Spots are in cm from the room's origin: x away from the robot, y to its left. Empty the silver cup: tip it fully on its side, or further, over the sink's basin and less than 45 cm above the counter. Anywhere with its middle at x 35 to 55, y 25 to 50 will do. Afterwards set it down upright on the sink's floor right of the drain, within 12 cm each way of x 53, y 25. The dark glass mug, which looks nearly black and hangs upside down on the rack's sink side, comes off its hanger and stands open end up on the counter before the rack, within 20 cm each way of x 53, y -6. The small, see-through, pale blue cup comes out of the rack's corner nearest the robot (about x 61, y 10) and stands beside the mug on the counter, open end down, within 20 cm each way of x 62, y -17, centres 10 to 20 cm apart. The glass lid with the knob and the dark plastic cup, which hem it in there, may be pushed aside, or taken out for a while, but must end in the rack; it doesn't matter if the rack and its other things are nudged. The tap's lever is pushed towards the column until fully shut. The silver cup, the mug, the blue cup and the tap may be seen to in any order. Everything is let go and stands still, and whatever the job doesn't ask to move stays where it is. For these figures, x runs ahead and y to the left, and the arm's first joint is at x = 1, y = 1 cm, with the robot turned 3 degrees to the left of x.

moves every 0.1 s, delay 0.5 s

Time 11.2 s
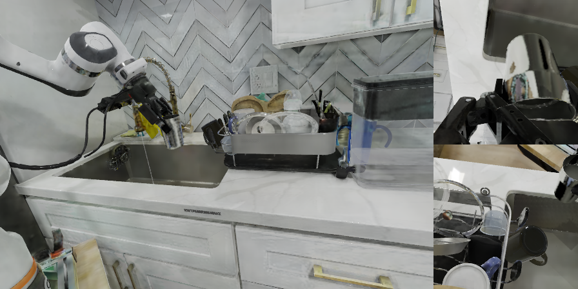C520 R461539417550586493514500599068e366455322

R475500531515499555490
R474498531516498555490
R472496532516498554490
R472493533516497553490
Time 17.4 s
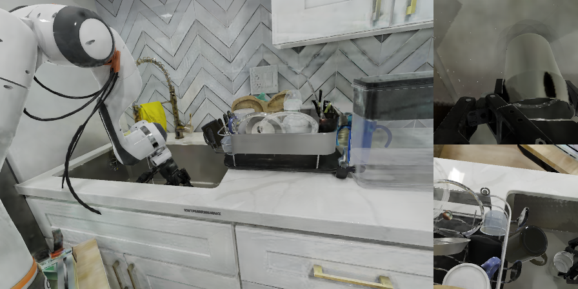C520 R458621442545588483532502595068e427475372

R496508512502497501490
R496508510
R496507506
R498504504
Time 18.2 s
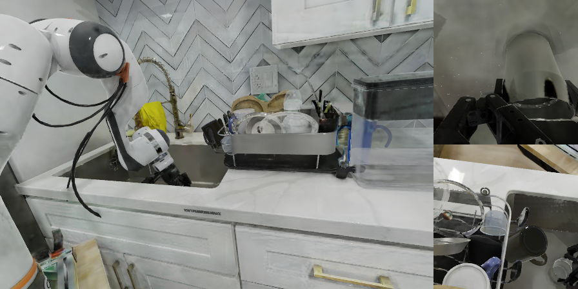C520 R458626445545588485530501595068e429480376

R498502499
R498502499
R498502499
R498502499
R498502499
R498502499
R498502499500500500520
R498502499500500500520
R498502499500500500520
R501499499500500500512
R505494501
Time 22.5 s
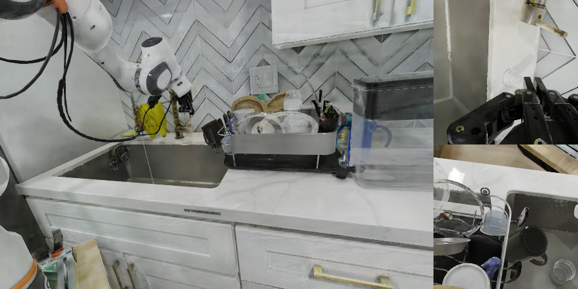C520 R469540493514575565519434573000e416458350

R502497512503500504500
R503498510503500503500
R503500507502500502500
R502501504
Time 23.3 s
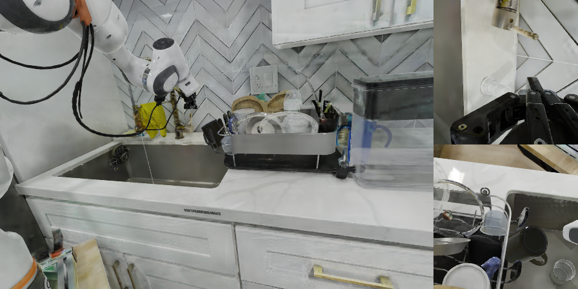C520 R471538500509571570521430568000e423461353

R499499498
R500500497
R500500497
R500500497
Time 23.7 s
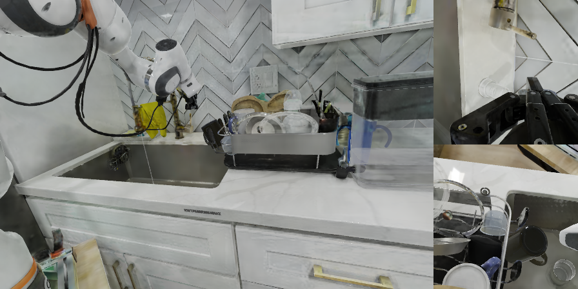C520 R471538500508571570521430568000e424462354

R500500497
R500500497
R498511509
R496521520
R494534534
R493543547
R490542551
R488537549
R486525539
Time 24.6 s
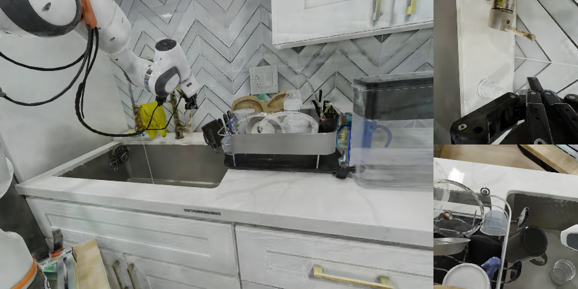C520 R471539501509570570521430568000e424463355

R484513530
R484505522
R484501517
R487501514
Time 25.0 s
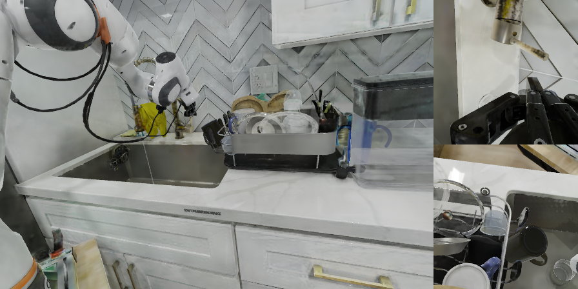C520 R467548509509571570520430569000e426467363

R491502511
R494503508
R496504507
R496504507
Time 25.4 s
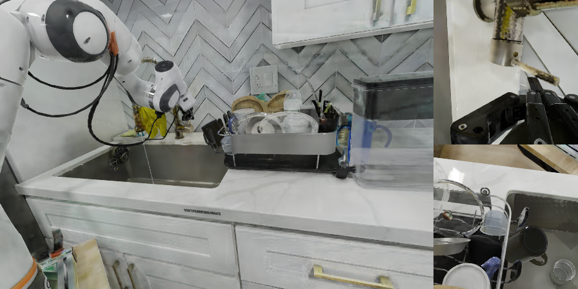C520 R462553516508571570521430568000e425472369

R496504507
R500504505
R505504503
R505503503
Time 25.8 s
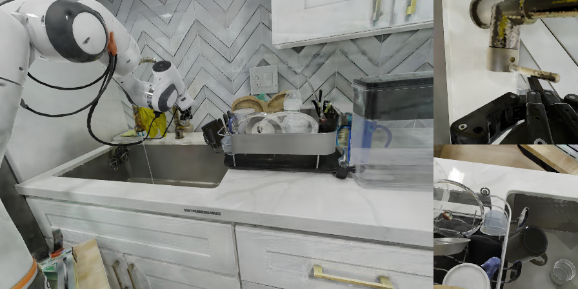C520 R460552517509570571521430568000e424472370

R505503502
R504502501
R503501501
R503501501
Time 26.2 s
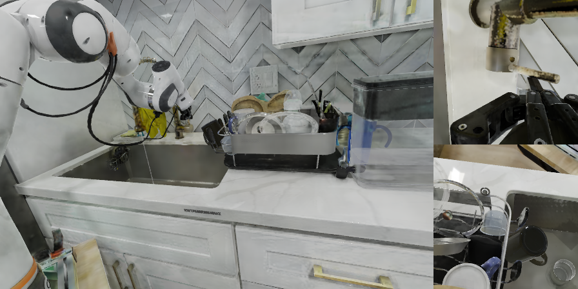C520 R461553518509571570521430568000e424472370

R503501500
R503501500
R502501500
R502501499
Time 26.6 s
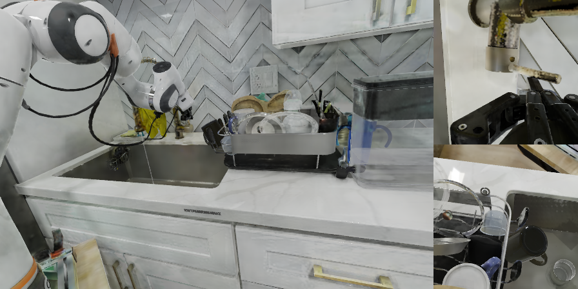C520 R461553518509570570521430568000e425473371

hold
hold
hold
hold
hold
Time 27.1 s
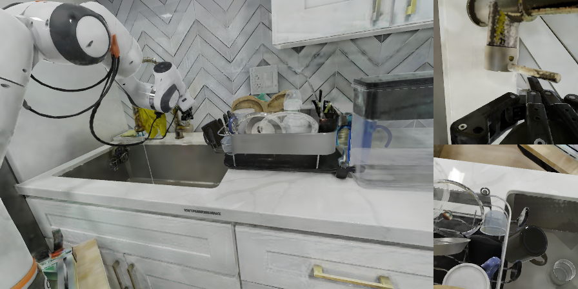C520 R462553519509570570521429568000e425473371

hold
hold
hold
R514496493499501501500
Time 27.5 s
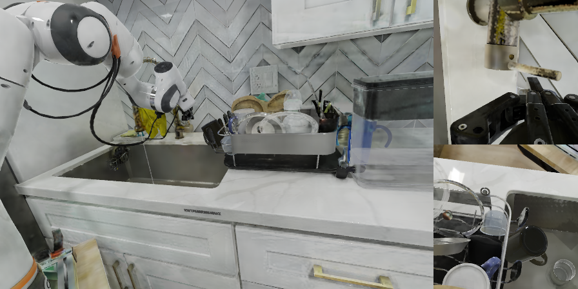C520 R462553519509570570521430568000e425473371

R527492486
R533479464494501502515
R533469445490501503515
R526459429486502503526
R518453419484502503517
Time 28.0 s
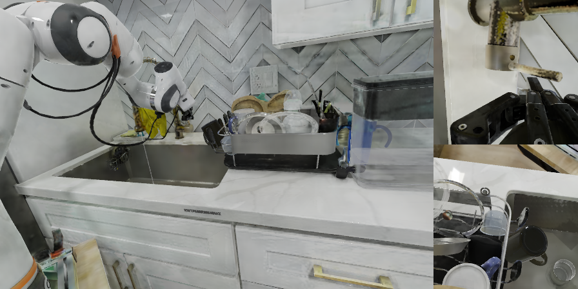C520 R462553518509571570521430568000e426473370

R513457412482502503514
R512464408481502504507
R517475406481503504500
R523482406481503503500
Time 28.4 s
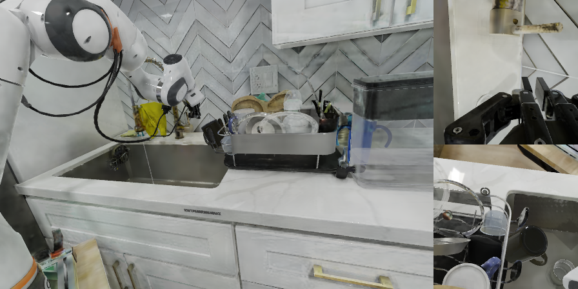C520 R473549510508575566522434572014e428470365

R528490408480503503514
R531494410480503503514
R533497413480503502510
R536497415480503502500
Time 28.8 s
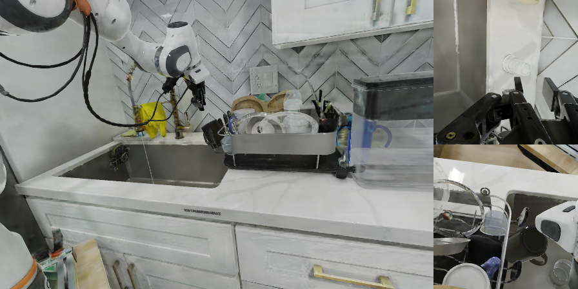C520 R481536488506586551524450583029e421461353

R537505426482502502500
R537513436484501502500
R530519454488501502500
R525522469492500502500
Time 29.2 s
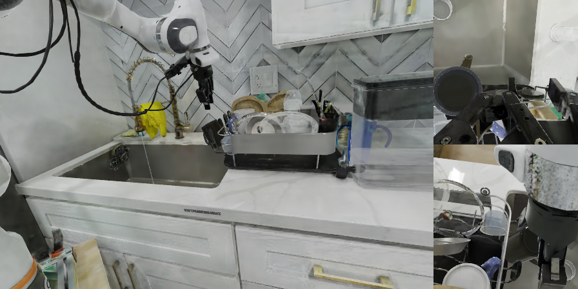C520 R491532461504595531527469591043e417456346

R515517486495500501500
R509510495
R504503500
R502499501
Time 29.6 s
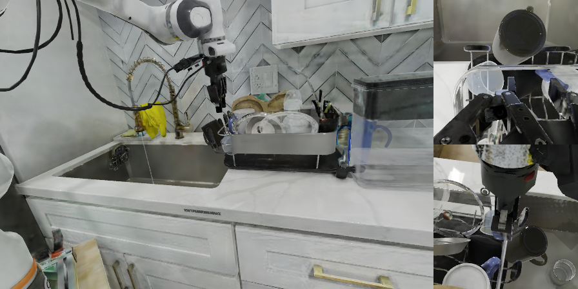C520 R503534436503599511530489595043e418456343

R501498501
hold
hold
hold
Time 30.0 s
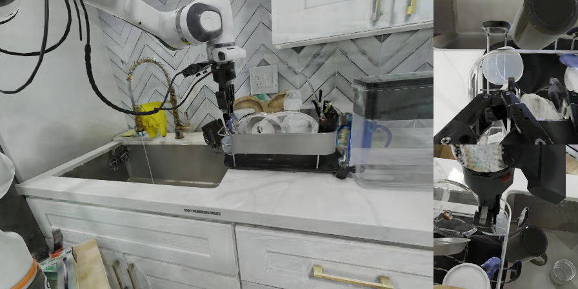C520 R507539433502600507530493595043e421457344

hold
hold
hold
hold
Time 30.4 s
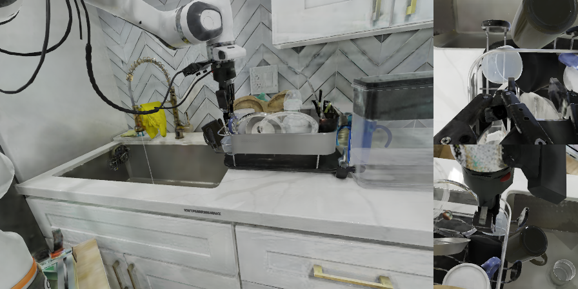C520 R507538433502600507529493595043e421457344

hold
R502510503
R504521506499501501500
R506532508498501501500
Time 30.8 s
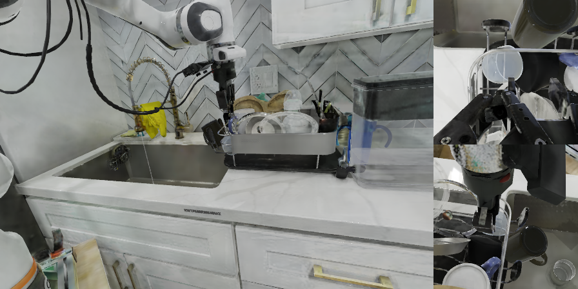C520 R507538433502600506529493595043e421457344

R508538511
R509535511499501500500
R508530509499500500500
R506522506
R504516504500501499500
R503508500500501499500
R500505495
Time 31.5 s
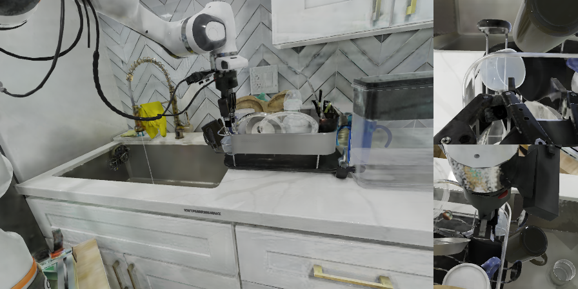C520 R508548434500600503529497596043e425460347

R498504492499501500500
R497504489498501500500
R495503486496501501500
R494503483494500501500
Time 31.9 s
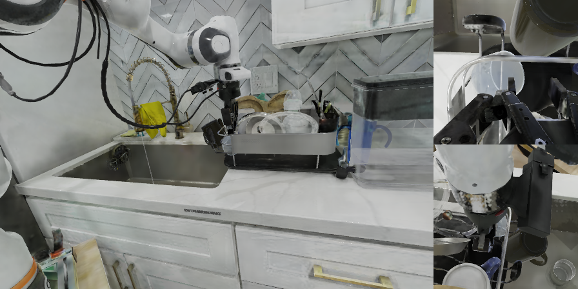C520 R509553435499600501529499596043e428462349

R492504484492500502500
R492505484490501503500
R493506487489501504500
R496507492489501505500
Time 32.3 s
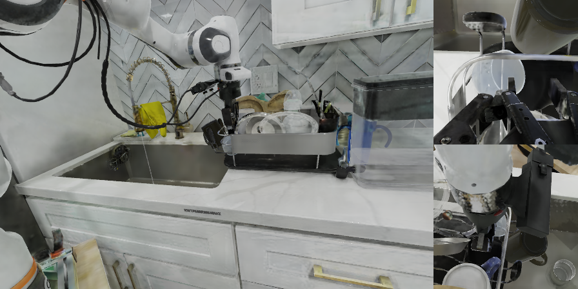C520 R509553434500600501529499596043e428462349

R498508496489501505500
R500509499489501505500
R501509500489501504500
R501508500490501504500
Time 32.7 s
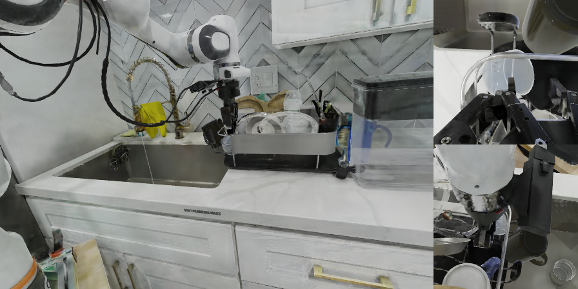C520 R508553431499600494529506595043e428462349

R501508500490501504500
R501508500490501505500
R501509500490501505500
R501509501490500505500
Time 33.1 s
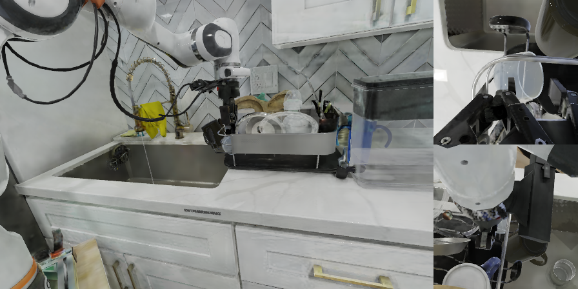C520 R507553429495598482529518594043e431465353

R501509500490500505500
R501509500489500505500
R501509499490501504500
R502509498490501504500
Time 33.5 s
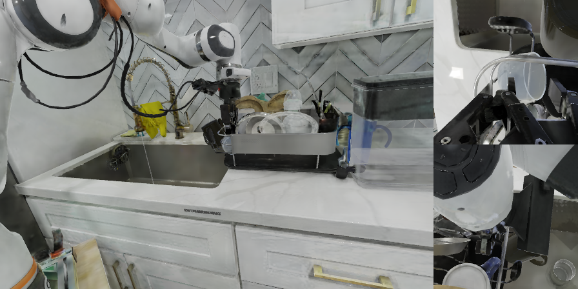C520 R507554428492596472529529591043e435470358

R501508496493501503500
R501508495496500503500
R500507494500500502500
R500507492
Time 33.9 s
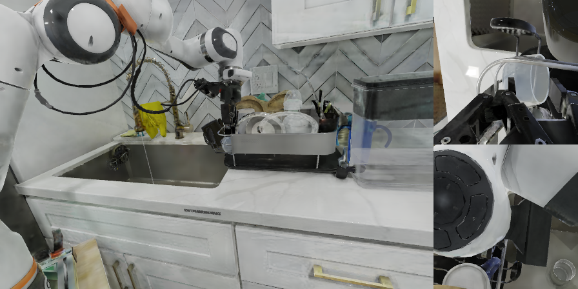C520 R506554427489592461527540587043e438475363

R499508490504500500500
R498509488506500500500
R497512488509500499512
R496515488512500498512
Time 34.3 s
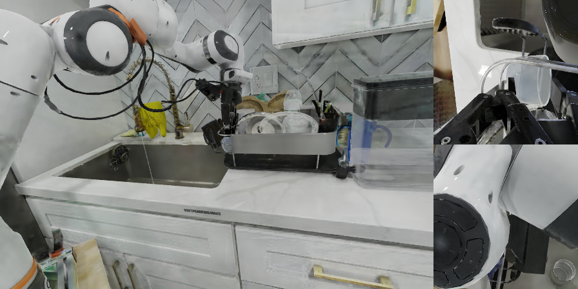C520 R506555426487588455527547584043e440479367

R494515490510500500509
R491511495509500501500
R489508499507499501500
R489506501506499502500
R489505501505499502500
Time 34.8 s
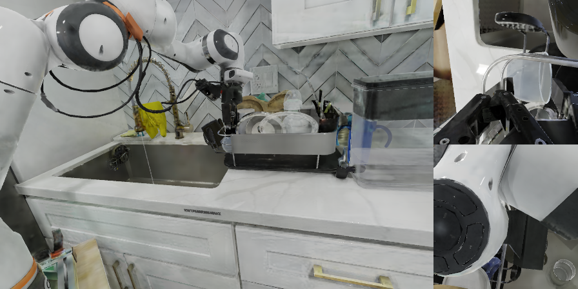C520 R507555424489590457528544585054e439477364

R489505501505499502500
R490505501504499502500
R490505501503499502500
R491504500
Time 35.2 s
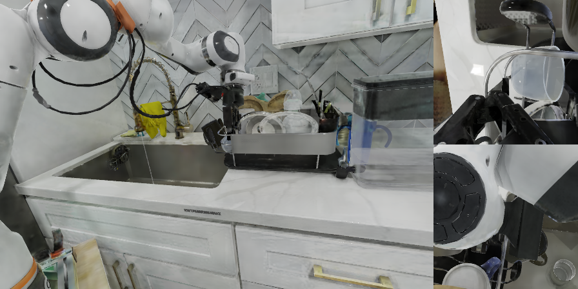C520 R508557422490591460529541586055e438474361

R494504499
R497503499
R500502499
R501502499
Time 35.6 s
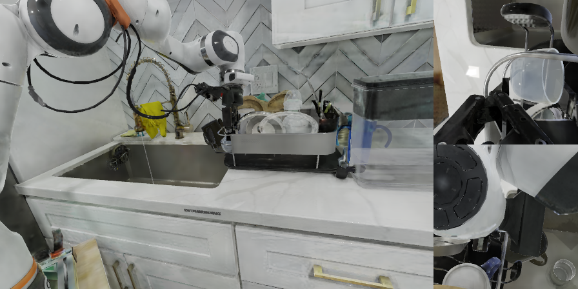C520 R507557423490593464529538588055e437472359

R501501499
R501501499
R502501499
hold
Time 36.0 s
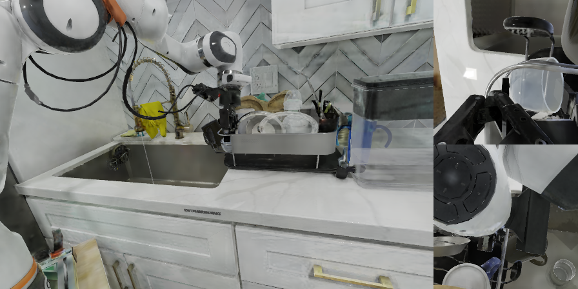C520 R505558423489593465528537589055e436470358

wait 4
R502500500499500501460
R502500500499500501460
R501499500499500500460
R501498500500500500460
R501498500500500500460
R501498500500500500460
R501499500
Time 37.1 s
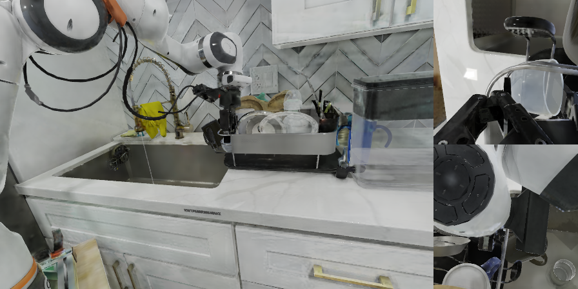C520 R505559422489593464528537589047e436471358

R501499500
R501499500
R501499501
R502491503
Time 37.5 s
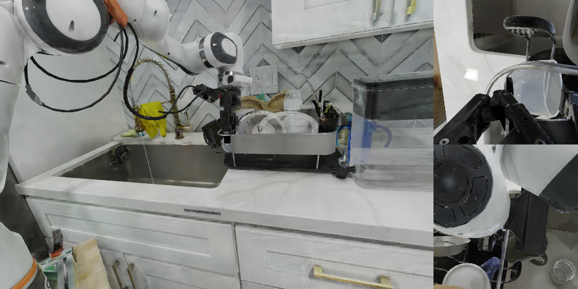C520 R505559422488593464528538588047e436471359

R503484506
R504477509
R504473512
R504472514
R504472515
R503466512
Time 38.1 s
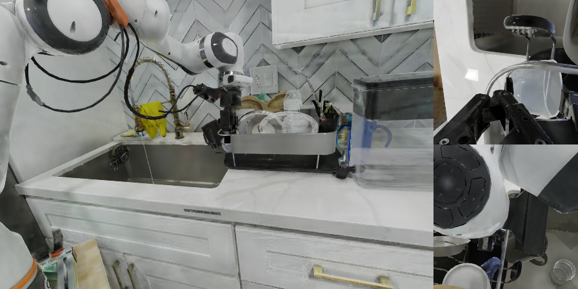C520 R505558422488593464528538588047e436471359

R502459509
R498453493500492499490
R495450477500486499490
R492456451499474498490
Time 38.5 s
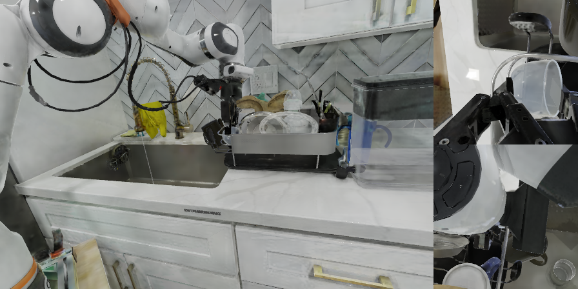C520 R506551424488593464528538588047e437472360

R490461428497464496490
R499479415491455493490
R507495412487449490490
R515512417482445487490
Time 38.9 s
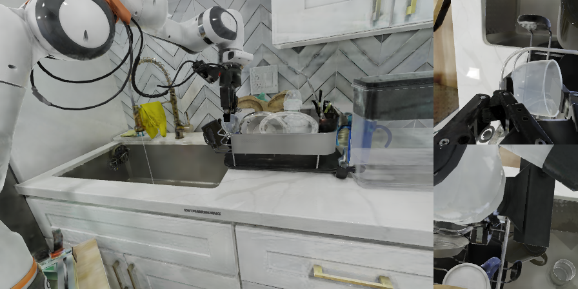C520 R506539424488593464523537590047e435471359

R521523423480444486490
R524529428479444486490
R526531431479444486490
R531537437481448485490
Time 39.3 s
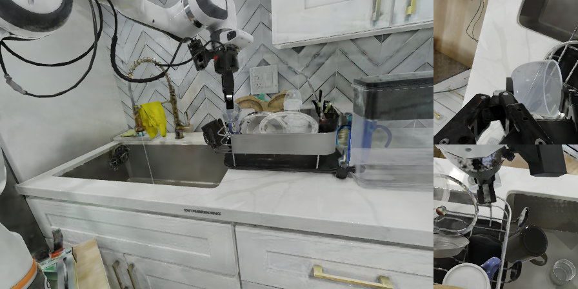C520 R509529410501592460493540591047e427462351

R534544444483453485490
R537554456486461485490
R538561467489467485490
R536561480493473487490
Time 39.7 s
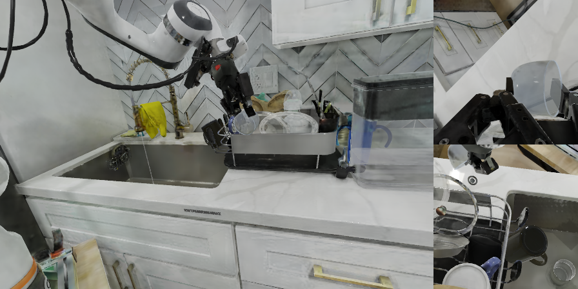C520 R522535388541579453452562563047e412454339

R535561489496477489490
R523554499499483493490
R513546506501488497490
R503536513503492499490
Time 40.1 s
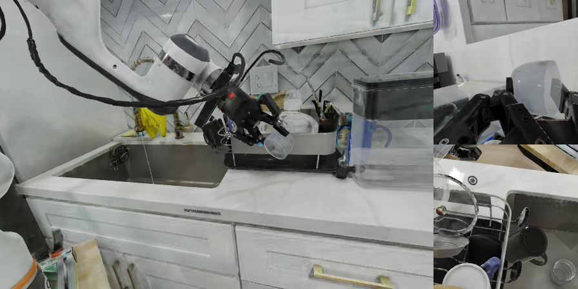C520 R539547370571560462447580527047e410452333

R498528515504494500490
R495519514504495501490
R493512512503496501490
R493507511503496501490
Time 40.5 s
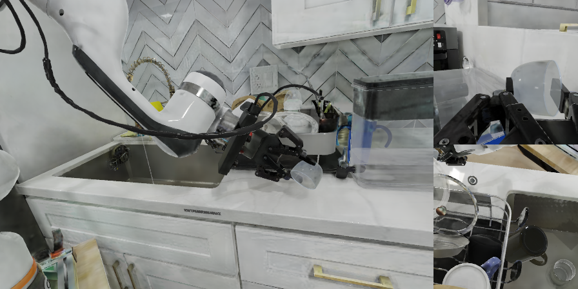C520 R548561363582550471452587514047e420455335

R492505511503496501490
R491505510503496501490
R491506510503497501490
R491506508502497502490
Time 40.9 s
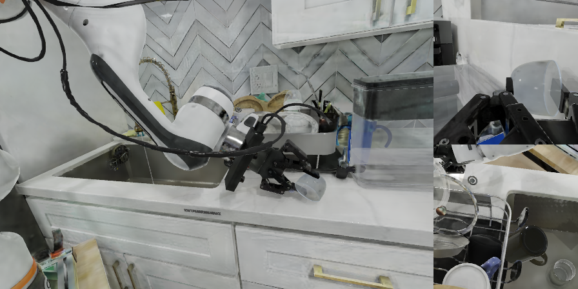C520 R550569364583549473453587513047e426457336

R491505506502498502490
R493503502
R495501499
R497499498
